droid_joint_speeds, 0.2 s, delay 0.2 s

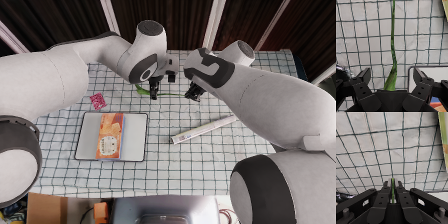R joints 8 26 0 -112 38 137 28, 614 -95 114, 2 42 -91, -100 5 0, 4. L joints 15 34 -39 -103 27 127 10, 618 47 137, 1 1 -100, -100 0 -1, 75. Camera 188 -27 865, 41 2 -91, 6 -100 0

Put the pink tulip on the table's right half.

[-0.07, 0.00, -0.11, -0.09, 0.19, 0.22, 0.23, 1.00, 0.31, -0.06, -0.06, -0.13, 0.01, 0.05, 0.73, 0.11]
